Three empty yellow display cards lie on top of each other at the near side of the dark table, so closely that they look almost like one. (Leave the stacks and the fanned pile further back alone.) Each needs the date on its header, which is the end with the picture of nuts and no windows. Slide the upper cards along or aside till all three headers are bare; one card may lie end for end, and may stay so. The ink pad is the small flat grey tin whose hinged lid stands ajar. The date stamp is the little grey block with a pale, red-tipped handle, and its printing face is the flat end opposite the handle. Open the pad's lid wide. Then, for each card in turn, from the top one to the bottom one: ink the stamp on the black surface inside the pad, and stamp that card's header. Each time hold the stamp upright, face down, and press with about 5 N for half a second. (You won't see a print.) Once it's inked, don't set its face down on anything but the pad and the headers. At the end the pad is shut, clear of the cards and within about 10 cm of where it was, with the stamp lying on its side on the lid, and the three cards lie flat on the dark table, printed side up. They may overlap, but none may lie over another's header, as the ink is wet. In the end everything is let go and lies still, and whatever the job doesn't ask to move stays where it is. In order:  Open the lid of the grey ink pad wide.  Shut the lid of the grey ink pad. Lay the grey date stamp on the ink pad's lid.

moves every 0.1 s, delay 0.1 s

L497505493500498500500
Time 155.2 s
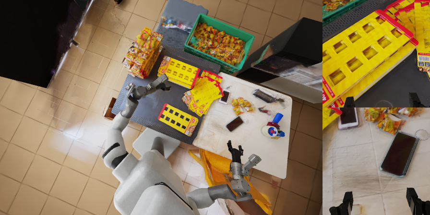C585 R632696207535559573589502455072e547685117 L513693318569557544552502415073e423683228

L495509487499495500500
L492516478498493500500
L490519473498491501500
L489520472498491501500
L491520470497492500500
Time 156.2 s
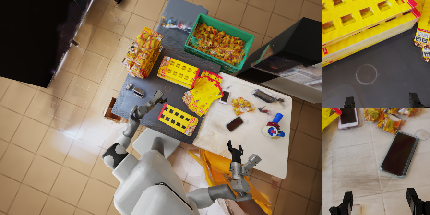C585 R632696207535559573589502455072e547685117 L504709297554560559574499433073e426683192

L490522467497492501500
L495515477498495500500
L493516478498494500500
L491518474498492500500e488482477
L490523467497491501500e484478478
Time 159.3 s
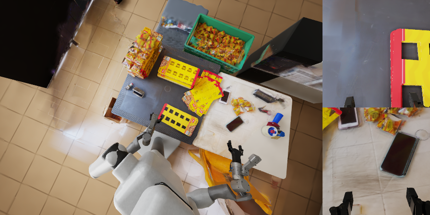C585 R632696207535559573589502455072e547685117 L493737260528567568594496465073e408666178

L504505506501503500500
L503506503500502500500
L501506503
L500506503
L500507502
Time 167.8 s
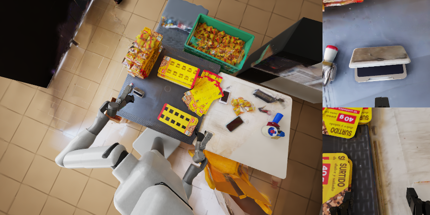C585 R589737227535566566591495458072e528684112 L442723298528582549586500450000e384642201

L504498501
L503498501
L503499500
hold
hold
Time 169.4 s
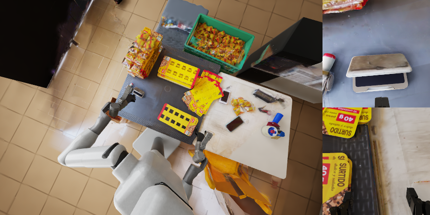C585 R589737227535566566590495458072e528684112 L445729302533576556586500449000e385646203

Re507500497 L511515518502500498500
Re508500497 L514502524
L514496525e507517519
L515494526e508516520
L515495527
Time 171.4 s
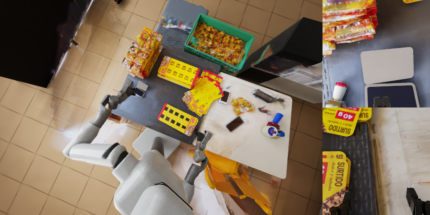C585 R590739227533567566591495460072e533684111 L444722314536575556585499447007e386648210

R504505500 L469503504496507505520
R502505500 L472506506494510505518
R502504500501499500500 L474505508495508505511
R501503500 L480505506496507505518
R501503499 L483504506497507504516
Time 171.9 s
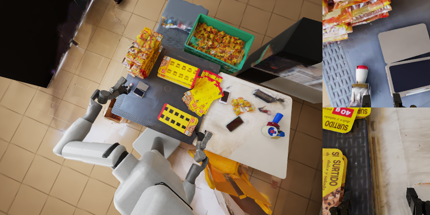C585 R591742227532567567592495461072e534684111 L430724315538582544576500435036e382639216

R501502500 L485503506497506503510
R501502500 L487503505497505503500
R500503499 L490502504498504503500
R500503499 L492501503499503502500e501502504
R500503499 L493501503499502501516e501503503
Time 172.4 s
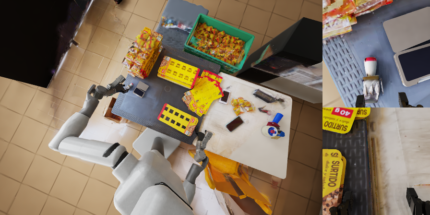C585 R591742227532566568592494461072e535684111 L426726317538585537570500428045e382635222

R500503498 L494501504499502501516
R499504498 L493502503498503502510
R499504498 L494502502498503502500
R499504498 L495501501
R499504498 L498501500
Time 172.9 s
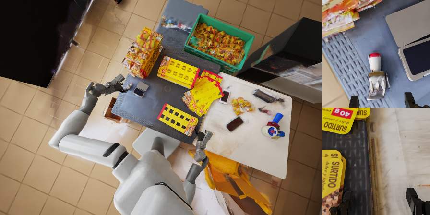C585 R591742228532566568592495461072e535684111 L423726318537587533566500425061e382635225

R499504498
R499504498
R499504498
R499504498
R499504498
R499504498
R499504498
R499504498
R499504498
R499504498
R499504498
R499504498 L503507503
R499504498 L506514506
R499504498 L510522508
R499504498 L511528510
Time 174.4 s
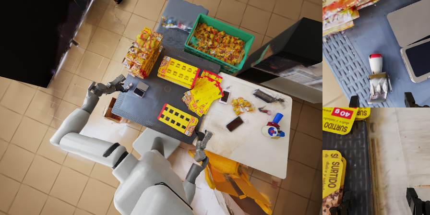C585 R591742228532566568592495461072e535684111 L424732320537587533566500425061e384636229

R499504498 L508525507
R499504498 L505520504
R499504498 L503514502
R499504498 L502509501
R499504498 L501504501500500499460
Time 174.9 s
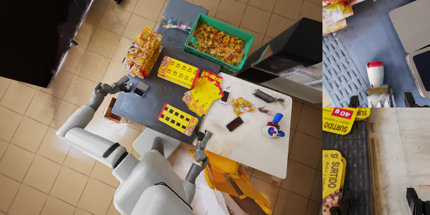C585 R591742228532566568592495461072e535684111 L426741321537587533566500425061e386639234

R499504498 L501501501500500499460
R499504498 L501499501500500499460
R499504498 L502498501500500500464
R499504498 L501491501501500500463
R499504498 L501483501501500500463e497498492
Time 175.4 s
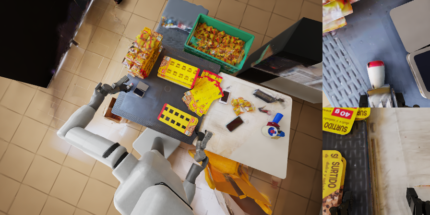C585 R591742228532566568592495461072e535684111 L426741322537587533566500425037e386639234

R499504498 L498482496500504500490
R499504498 L496482493500509499490
R499504498 L492490490500514500490
R499504498 L490498488500517501490
R499504498 L487502485500518501490
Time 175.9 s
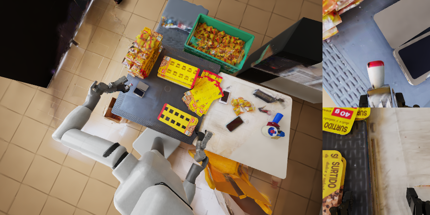C585 R591742228532566568592495461072e535684111 L426734318543586526553500415037e385635233

R499504498 L487503485500518501490
R499504498 L487503485500518501490
R499504498 L488503485500519501490
R499504498 L488504485500518501490
R499504498 L489505486499517501490
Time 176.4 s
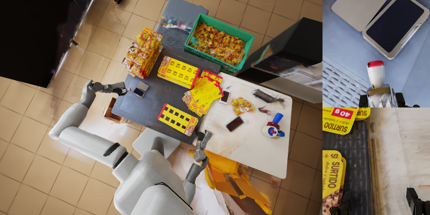C585 R591742228532566568592495461072e535684111 L421735310549586511521501402037e385632236

R499504498 L491508489499513500490
R499504497 L493509494500509500490e504506506
R499504497 L496511496500504501490e503507504
R499504498 L500512500
R499499498 L500509500
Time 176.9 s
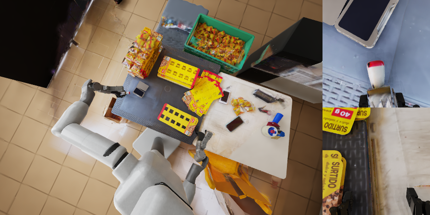C585 R591742228532566568592495461072e535684111 L417740306550587502504500400037e387633240

R499494498 L501505501
R499495498 L501502501500500500518
R500495501 L501500501500500501518
R499496502 L503497502500500505515
R498496503 L505496501500500509500
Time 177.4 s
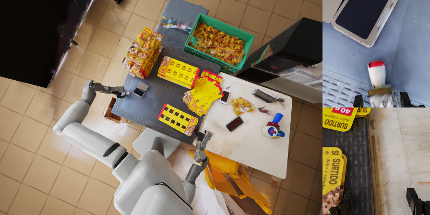C585 R591742227532567567592495461072e535684111 L418742306547588502504500400053e387632242

R497497503 L509493501500501514500
R497497503 L511492501499501518500
R497497503 L513491502499501518500
R497497504 L512493501499501518500e504496510
R497497504 L510495501499500519500e507498514
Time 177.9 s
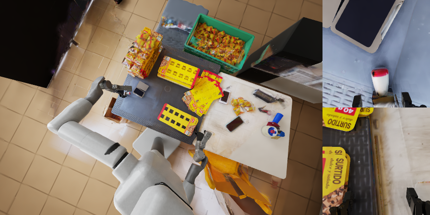C585 R589742227532567567592495461072e534684111 L420739307516599500505499400053e389627246

R497498503 L512495502500500518500
R496498503 L511495502499500518500
R496498503 L508496500499500518500
R497498503 L506498501499501511500
R497498503 L504499499499501511500
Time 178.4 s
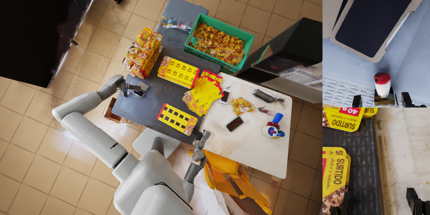C585 R588742228532567567592495461072e533684112 L425737308489599499507500400053e396623257

R496498503 L502498501499499515500
R494499504 L504498501499500513494
R494499504 L500499501500501510494
R495499502 L498500498499500505500
R498498501
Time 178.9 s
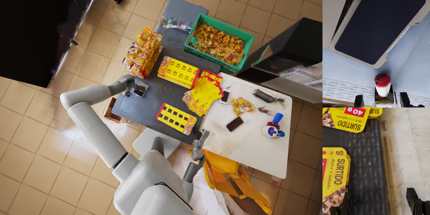C585 R586742230532567567592494461072e532684112 L426736308470595498507500400049e407617269

R499498501
R499499501
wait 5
R500498500
R500497500
R500496501 L500502500
R500497500 L501504500
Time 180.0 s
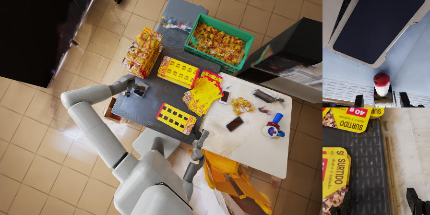C585 R585742230532567567592495461072e532684112 L426736308470595497508499400048e409616270

R499498501 L501506500
R499499501 L502508499
L501505499e511494507
R499499501 L499505500e511494507
R498499501 L497505503
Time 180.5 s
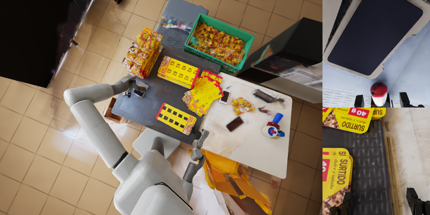C585 R585741230532567567592495461072e532684112 L427739307470595497508499400048e412616272

L498504501
R499499501 L499504499
R498499501 L500505500
R498499501 L500505501
R498500501 L499504501e509497505
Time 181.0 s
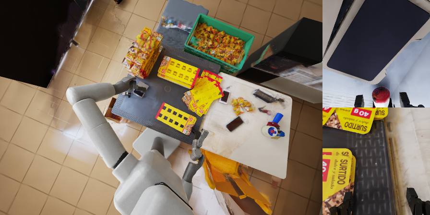C585 R583741230532567567592495461072e531684112 L427742307470595497508499400048e415615274

L499502501501501501460e507496504
Re505500499 L497500501501501501460
Re505500499 L499500499500500500465
L499500500500500500482
L499500500500500500482
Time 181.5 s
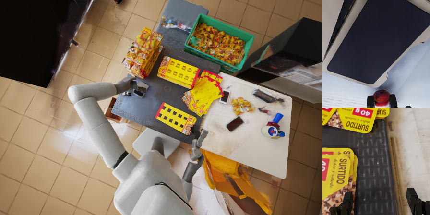C585 R583741230532567567592495461072e532684112 L427743308470595498507500400019e416615275

L499500499500500500482
hold
hold
hold
hold
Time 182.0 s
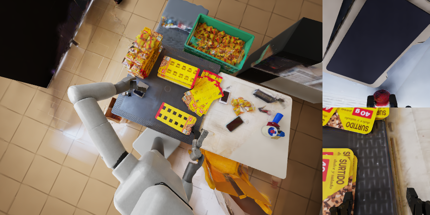C585 R583741231532567567592495461072e532684112 L427743307470595498507500400019e415615274

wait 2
L500495500500500498490
L500489500500500496490
L503481501501499491490
L505475502501499487490
L511477501501499483490
L519478501502498479490e456553438
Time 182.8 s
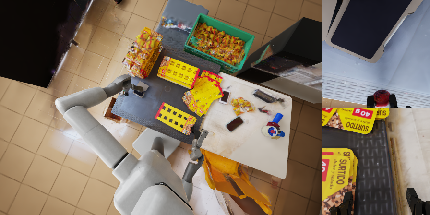C585 R583741231532567567592495461072e532684112 L426734307482598498505499400019e399622259

L517478503503497477490e471535449
L511482504503497479490
L509486503502498481490
L509486502502499481490
R502500499 L508486503502499481490
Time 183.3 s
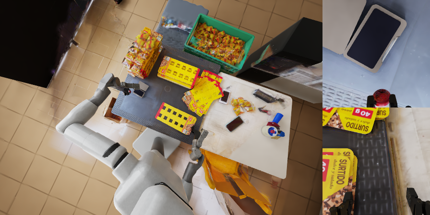C585 R583741231532567567592495461072e532684112 L433726307516599501507500400019e387636240

R505500498 L508486503502498481490e494502482
R506500498 L508485504502498481490e495499486
R505500498 L505486503502499482490
R503501499 L506489502502499481490
R502502499 L509490503502498481490
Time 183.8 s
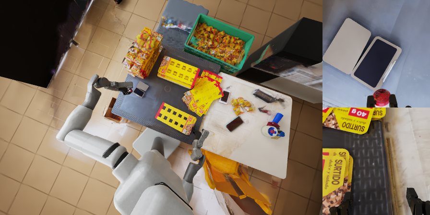C585 R585741230532567567592495461072e533684112 L438720308550587504507500400019e385640231

R500501500 L510494503502498481490e500502496
R498501500 L511497502502498481490e500500500
R497500501 L507501500501499483490
R495501502 L510500500501499482490
R494501502 L512500502502498481490
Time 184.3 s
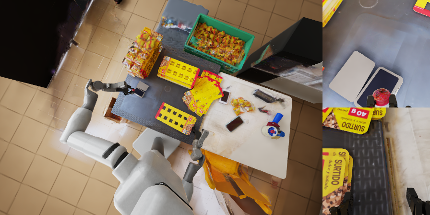C585 R584741230532566567592495461072e533684112 L444717308576564507509500400019e386644228

R493501502 L511500502502498483490e506509506
R495501501 L507500502501499489490e502499508
R495501501 L503502501501500493490
R495501501 L506499501501499491490
R494501501 L507499501501499489490
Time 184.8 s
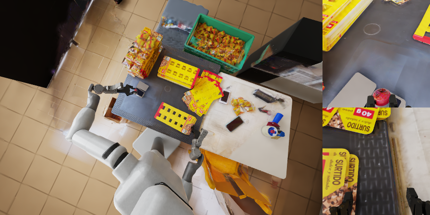C585 R582741231532566567592495461072e532684112 L449717308589544510511500401019e389649230

R496501500 L504499501501500493490e502498509
R495501501e503500499 L503500503501499495490e500493511
R494501502e503500500 L502501500500500496490
R494501502 L501502499500500497490
R497501501 L500499502
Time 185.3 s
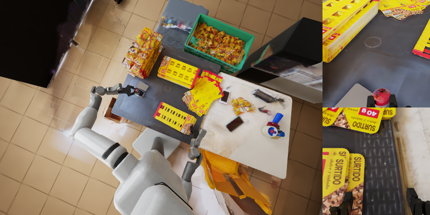C585 R580742232533566567592495461072e532684112 L451717308594533511512500401019e390651233

R498501500 L500498502e499495504
L500498502e499495504
hold
hold
hold
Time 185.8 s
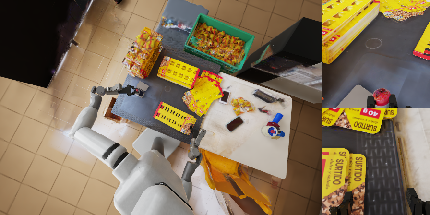C585 R580742232532566568592495461072e532684112 L451716308594532511512500401019e390650233

hold
hold
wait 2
R496500501
R492500503
R485500507500499501500
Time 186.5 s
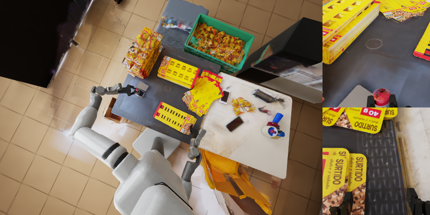C585 R579742233533566567592494461072e531684113 L451716309594532512512500401019e390650233

R481501509500498501500
R480500509500498500500
R481500509500498500500
R480501510500498500500e502501504
R482500509500498500500e503501504
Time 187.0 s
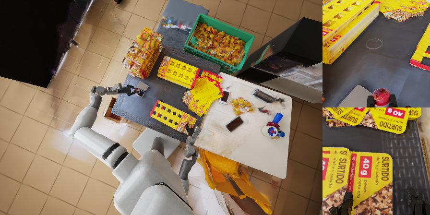C585 R570742237530567568593495463072e529685115 L451716309594532512512500401019e390650233

R488500506
R493500504
R492500504
R495501503502499505500
R500501501503499510500e511500496
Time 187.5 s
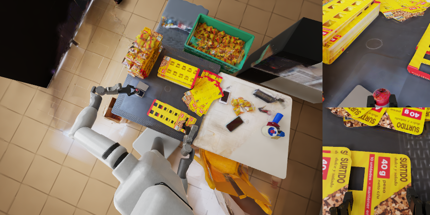C585 R564742239527567569594497466072e529685116 L451716309594532512512500401019e390650233

R507500499502500506500e511500497
R506501499
R501501500
R498501501
R496501502
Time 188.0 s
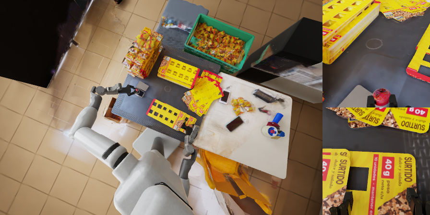C585 R564742240522567571594505466072e531685115 L451716309594532512512500401019e390650233

R494501503500499500500
R495501502e508500499
R495501503500498500500e509500500
R495501503
R494501503500498500500
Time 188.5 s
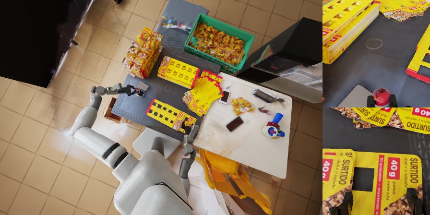C585 R562742241521567571595504468072e533685115 L451716309594532512512500401019e390650233

R496501502
hold
hold
hold
R496501502 L500503500500499498490
R492501504500499501500 L500506500500499497490
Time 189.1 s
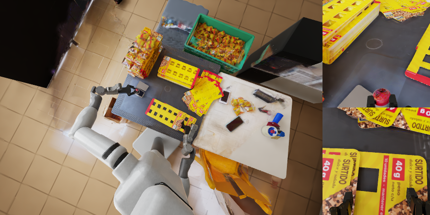C585 R561742242521567572595504469072e532686116 L451716309594532512512500401019e391651234

R485501507500498501500 L501511499500498495490
R481501508500497500500 L501513500501497494490e509512506
R478501509 L501514500501498495490e509509508
R481501508500498501500 L501514499500500498490
R486501506e505501504 L501507501
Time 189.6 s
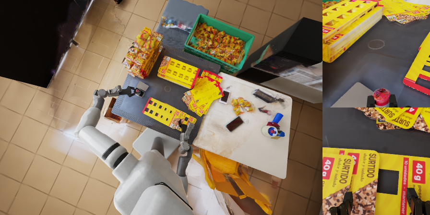C585 R553742246518566572596504472072e531686118 L451722308596525515515500401019e394655235

R490501504499498500500e507501503 L502504501
R490501504 L501504500
R491501504 L501505499e500496507
R492502503 L501506498e500494507
R494502502500499500500 L500507497
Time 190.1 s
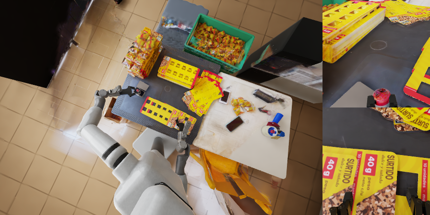C585 R548742248517567573596504474072e532687120 L452723310596523516516501401019e396657237

R495502502e507500501 L499507497
R495501502e508501502 L499507497
R494501502 L498508497
R495502501499499500500 L498508496e499496504
R498502500 L498507496e499495504
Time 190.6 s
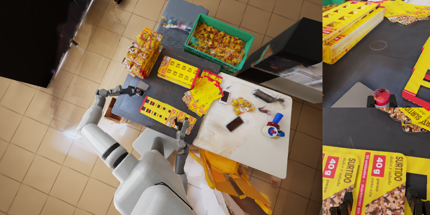C585 R545742250516567573597504475072e533687121 L452723310596521516516502401019e396656239

L498508494
L498508495
L498507495
L498507495
L498507495
L498507495
L498507495
L498507495
L498507495
L498507495
L498507495
L498507495
L497507495
L497507495
R500497499 L498504495
R500494499 L498501496
R504486498501499500500 L498499497
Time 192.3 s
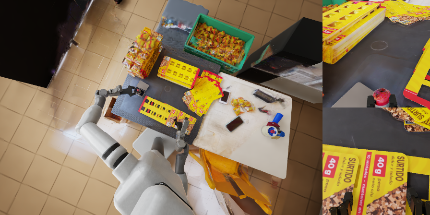C585 R545742249515568572597504476072e535687120 L452723310596523516516501401019e395654240

R508478498502498499500 L500496498
R519472495505495498500 L500498499
R526471491506492498500 L501500500
R525478493505495498500 Le500496506
R525479494506495498500 L501502499e500495506
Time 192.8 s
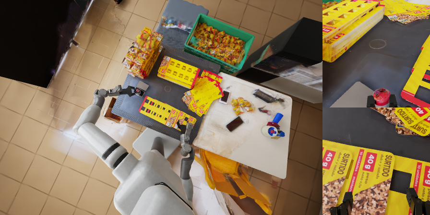C585 R552735244508566575599504485072e544684113 L452723310596523516516500401019e395652240

R527479490507492498500 L500503498
R536479486507491496500 L500502499
R533479486507490496500 L500503499
R533479486507489497500 L500503499
R531479486506490497500 L500503498
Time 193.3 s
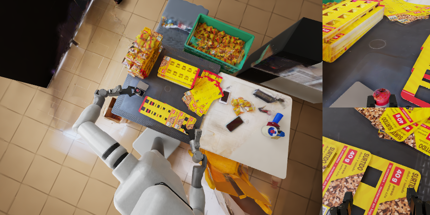C585 R563729236497560580600503502072e557677104 L451723310596524515515501401019e395652242

R532481484506490498500 L500503497
R529482483507489499500 L500503497
R528486484506490498500 L500503497e500496505
R526486483507489499500 L500503497e500495505
R525485482507488500500 L500504497
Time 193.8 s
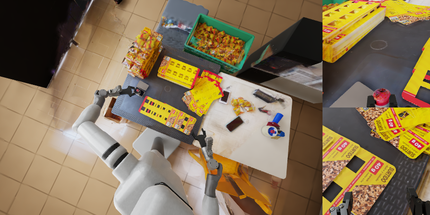C585 R577722226478551583597503524072e570665097 L451723310596523515516501401019e395651242

R525487484506491500500 L500503498
R521488488506492500500 L499503498
R516489490505493499500 L499503497
R514490493504494499500 L499502498
R510490495504495500500 L499502498
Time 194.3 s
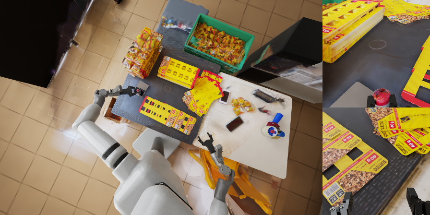C585 R586719218466546582593502537072e575660096 L452723310596523515515501401019e395651243

R509491497504496499500 L499503498
R506492499503497499500 L499503498
R505492500503497499500 L499502498e500494505
R504492499503497499500 L499502498e500494506
R505492499503497499500 L499503497
